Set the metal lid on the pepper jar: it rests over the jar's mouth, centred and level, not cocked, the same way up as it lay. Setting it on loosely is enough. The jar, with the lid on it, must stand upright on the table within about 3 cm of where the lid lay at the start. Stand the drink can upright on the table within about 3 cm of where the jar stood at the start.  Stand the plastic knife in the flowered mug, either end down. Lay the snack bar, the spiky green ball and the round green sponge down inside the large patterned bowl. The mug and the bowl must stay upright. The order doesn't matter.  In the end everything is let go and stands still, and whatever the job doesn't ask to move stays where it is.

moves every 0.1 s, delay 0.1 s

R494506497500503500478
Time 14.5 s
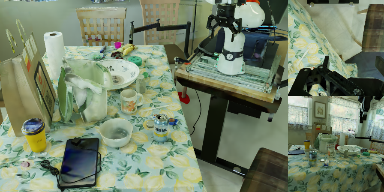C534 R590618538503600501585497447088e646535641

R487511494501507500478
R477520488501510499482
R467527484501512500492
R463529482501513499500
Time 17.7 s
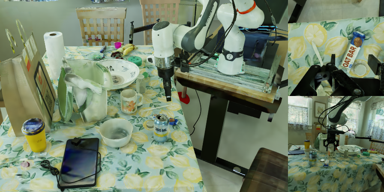C534 R530679513515599500495501400066e598550580

R485509492499512499500
R487507493499511499500
R488506494499511499500
R488506494499512499500
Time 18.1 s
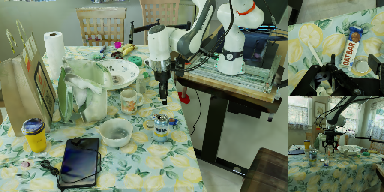C534 R527682512516599498484501401066e595553577

R490505495499510500500
R490505495499511500500
R491505495500513499500
R491504495499513499500
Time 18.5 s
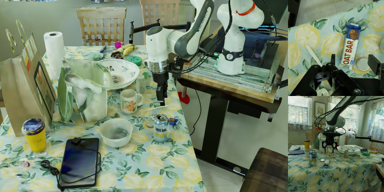C534 R526683511516599497475501403066e594555576

R491504496499513499500
R493503496499511500500
R493502497499510500500
R494501497499507500500
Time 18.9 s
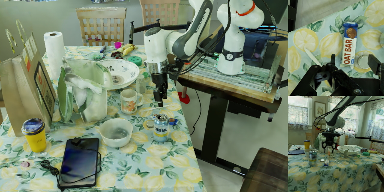C534 R525684511517598495465501406066e593555576

R495500497500505500500
R495500497500503500500
R496500497
R496500497
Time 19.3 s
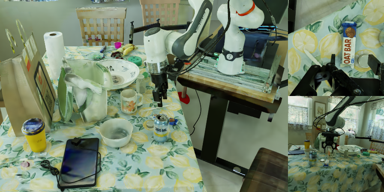C534 R524685510517598495462501407066e593556575

R497500498
R498500499
hold
hold
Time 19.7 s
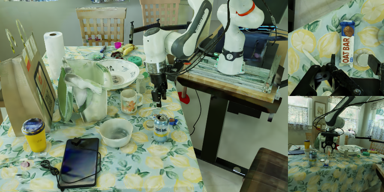C534 R523685510517598494461501408066e593556575

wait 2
R502507499
R504516498
R506528496500501500500
R506537493
R506540491
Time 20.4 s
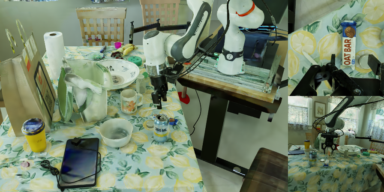C534 R524689510518598495460502408066e592558574

R506538492
R504527493
R502521493
R501516493
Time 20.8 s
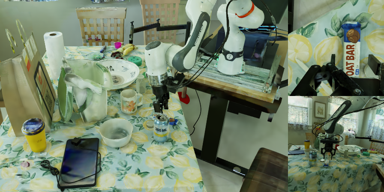C534 R526700509518598495459503409066e590563570

R501514493
R501510494
R501510495
R501509495
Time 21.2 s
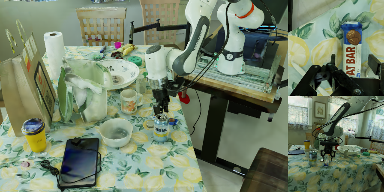C534 R527703509518598495459503409066e589565569

R501510495
R501509495
R501509495
R501509495498498502500
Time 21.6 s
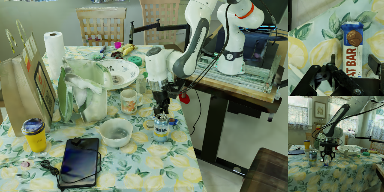C534 R527706508518598495459503409066e588566568

R501507496498498502500
R501505496
R501502497
R501501497
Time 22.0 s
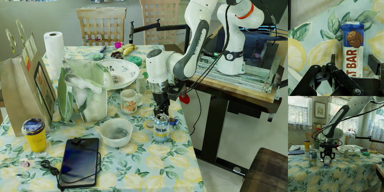C534 R527708508517598495458503409066e588567568

R501500497498498501460
R501500497498498501460
R501501498499498501460
R501501499499498500460
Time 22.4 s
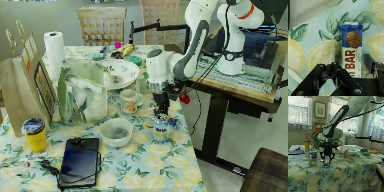C534 R527708507517598494459501409047e588568568

R501501501500499500460
R502501502500499500468
R502502502500500500469
R502501502500500500469
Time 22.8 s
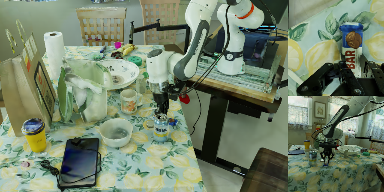C534 R527707507516598493460501408031e588568568

R502501502500500500469
R502501502
R502501502
R502501502
R502501502
R502501502
R502501502
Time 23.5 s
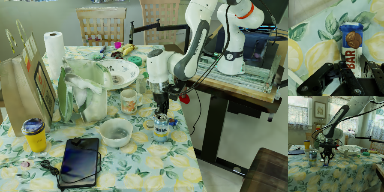C534 R527707507516598493460500408031e588567568

R502501502
R502501502
R502501502
R502501502
R502501502
R502501502
R502501502
R502501502
R502501502
R502501502
R502501502
R501493502
R500486503
R497469505501499499490
R493452506501498500490
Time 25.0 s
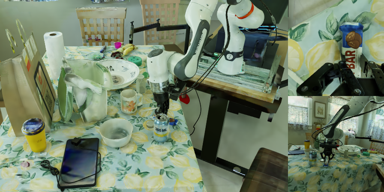C534 R527707507516598493460500408031e588566568

R482436514501496500490
R473425522501494501490
R464426533501493501490
R458431542501493501490
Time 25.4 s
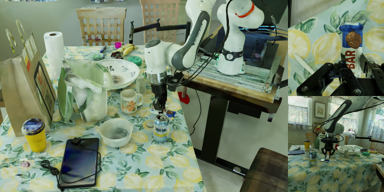C534 R523695510516599493463500407031e590561572

R459443543502493500490
R461453541502493500490
R464460535502494500490
R473469522502495501490
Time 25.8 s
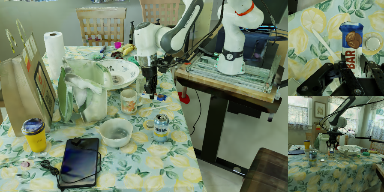C534 R512682523516599494468499405031e590555580

R472471521502495501490
R469471523502495501490
R464468529502494501490
R469471525502496501490
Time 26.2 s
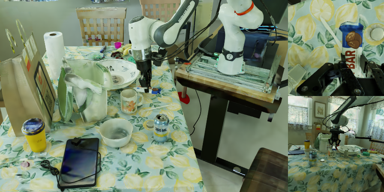C534 R506677530516599495472499404031e588554583

R467472527502495500490
R467474529502495500490
R463474532502494501490
R468477526503495501490
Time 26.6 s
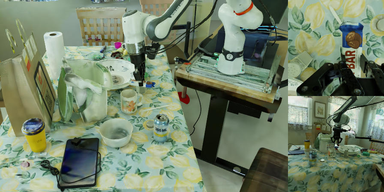C534 R499673538516599495476499403031e586554585

R466481528503495501490
R465484529503494500490
R460486534503493500490
R465488527503494500490
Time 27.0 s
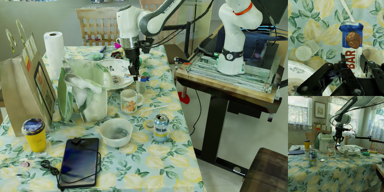C534 R492671547516599495481498402031e584555588

R464491529503494500490
R464493531503494500490
R461494535503493501490
R466493529503494501490
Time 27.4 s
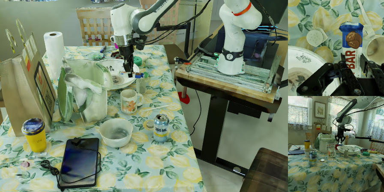C534 R484671556516599496486498401031e580558590

R466495530503494500490
R465498531503493500490
R462500535503492500490
R468499529504494500490
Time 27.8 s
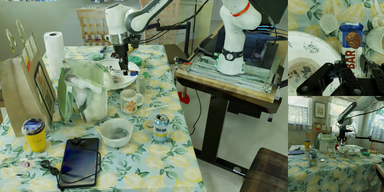C534 R478673565516599496492497400031e575561592

R467501530504494500490
R467503531504493500490
R464505534503492500490
R470502527503494500490
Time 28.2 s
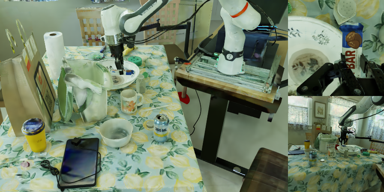C534 R471678573516599497498498400031e570567594

R469504529503493500490
R469507529503492500490
R469507528503492500490
R468511531503491500490
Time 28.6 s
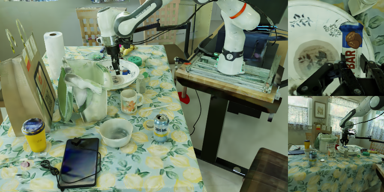C534 R465683582516599498504498400031e565573597

R468515533503491499490
R472510526503492499490
R473514524503491500490
R475515521503490500490
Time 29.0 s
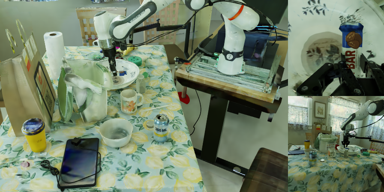C534 R460690591517598500512498401031e560581600

R479509515503492500490
R482510511503493500490
R485509508503494500490
R486508507503494500490
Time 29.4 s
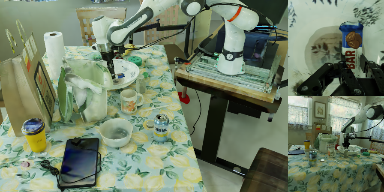C534 R457697595518598501519498402031e557588602

R488506506503495500490
R488504505502497501490
R488501504502498501490
R488499503502498502490
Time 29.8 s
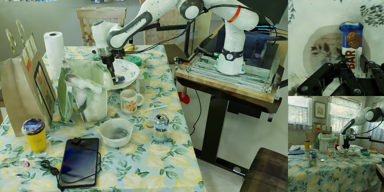C534 R457702596519598502522498402031e556592602

R487496503502498502490
R487496502502498502490
R486497502502498503490
R486498503502499503490
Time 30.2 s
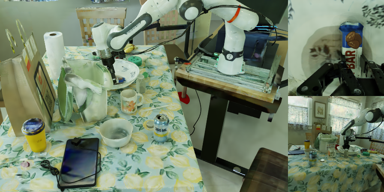C534 R458704596520598502523498403031e556593602

R486498503502499503523
R486498503502499503523
R486497503503499503523
R486497503503499503515
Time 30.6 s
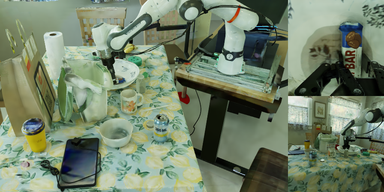C534 R458705596519598502523498403044e556593602

R486494503503499503505
R487493501502499502500
R490494500
R495496500
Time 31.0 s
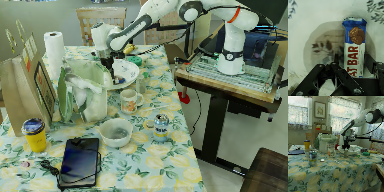C534 R455705597517598504525500403054e555595603

hold
R504499500
R505499499
R504499499
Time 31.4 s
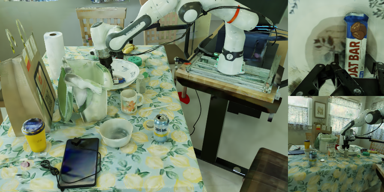C534 R453704597516599505525501403054e555596603

R503499499
R502499500
hold
hold
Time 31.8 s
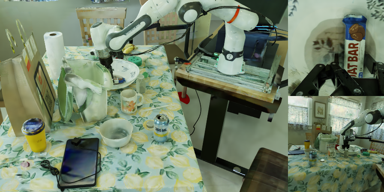C534 R454704597517598505524500403054e555596603

R500489499
R500479499
R505467491500499500500
R512458484500498499500
R526453469500496498500
R539452457501496498500
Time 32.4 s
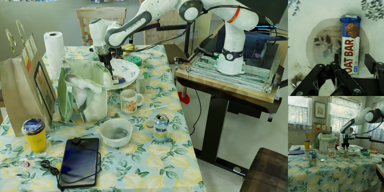C534 R454697595517598505525500403054e556592602

R545460455501496498476
R548467458501497498476
R547473464501498498480
R538482478500499499490
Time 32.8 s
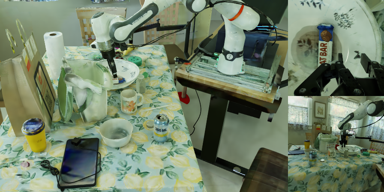C534 R462686580519598506529500404036e561581596

R537485479
R536487478500499501500
R537487473
R531488476500499503500
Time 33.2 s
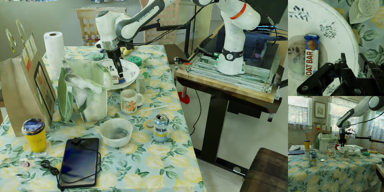C534 R471681572521598507530500405030e567573593

R533490474499498504500
R534492474499499504500
R538493472499499504500
R532494478499499504500
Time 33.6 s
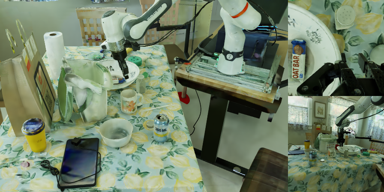C534 R479679563520598507532500405030e572567590

R533496477499499505500
R535498476498499506500
R537500475498499506500
R540502473498500506500
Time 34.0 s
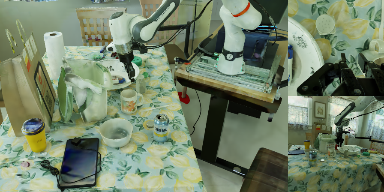C534 R487678554517598506533500406030e577562588

R541503472498500506500
R535503478498500506500
R535505479498500507500
R533506481498500507500
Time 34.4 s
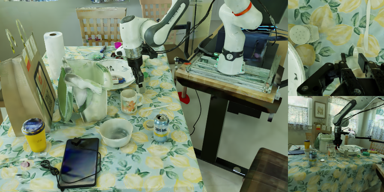C534 R497680544514599505534500406030e583557586

R527504487498500506500
R525504489498500506500
R522503491498500506500
R520502492498500506500
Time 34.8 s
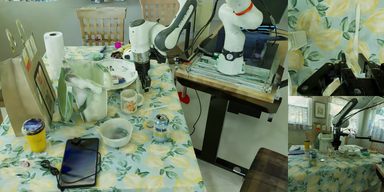C534 R504683537510599505535501406030e586555584

R516500496498501505500
R514500497498501505500
R512499498498501505500
R511500498498500505500
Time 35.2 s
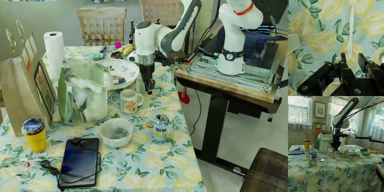C534 R508684534507600504535501406030e589554583

R511500498498500505500
R510499499498501504500
R510499499498501505500
R510499499498501506500
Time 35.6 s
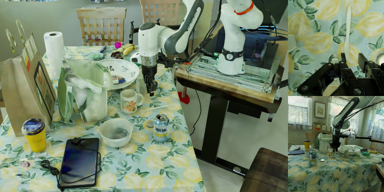C534 R510685532505600503535501407030e590553583

R509498500498500506500
R508497502498500504500
R506496504498501503500
R504496506498501503500
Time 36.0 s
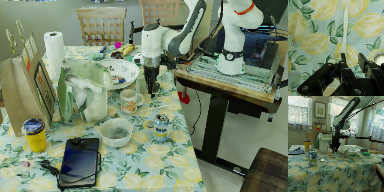C534 R512686531503600502536501407030e591552583

R503496505498501503500
R503497505499501503500
R504497505
R503497505
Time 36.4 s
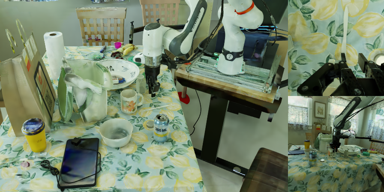C534 R512685531501600501535500406030e592552583

R502498503
hold
hold
R498501499
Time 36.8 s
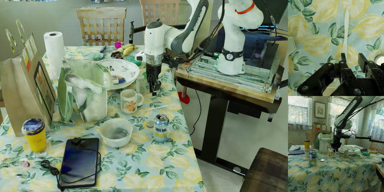C534 R513684532500600501535501406030e593550584

R498502499
R498502499
R498502499
R498502499
R498502499
R498502499
R498502499
R498512499
R498522499
R498534499
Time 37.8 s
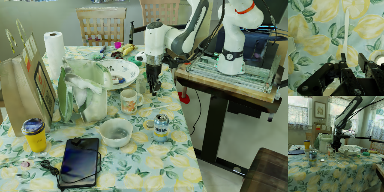C534 R513685532500600501535501406030e593551584

R498542499
R498534497
R498531496
R498526494
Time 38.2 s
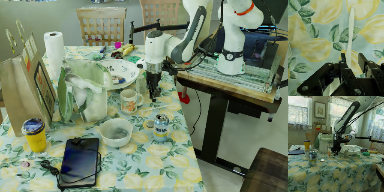C534 R513696534499600503535503406030e589555580

R498520493
R499519493
R499517494497500499500
R499516494497501498500
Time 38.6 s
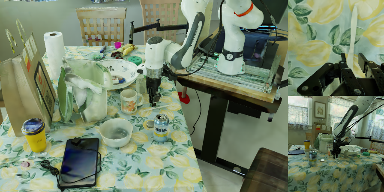C534 R513702534499600503536503407030e587559578

R499511494497501498500
R499509495497501498500
R498509495497500499500
R499508495497500499500
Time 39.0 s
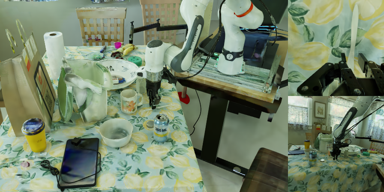C534 R513706533499600503535503406030e586561577

R499508495497500498500
R499507495497500498500
R499506495497500498500
R499505496497500498500
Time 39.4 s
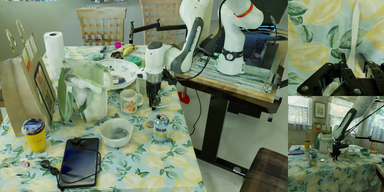C534 R513708533499600503535504407030e585562576

R499505496497500498500
R499505496497501498500
R499504496497501499500
R499503495496500499500
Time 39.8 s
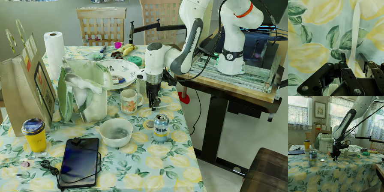C534 R513709533499600504535504407030e584563576

R500503496497500499500
R501503496497500498500
R501503497497500498500
R501503497497500498500
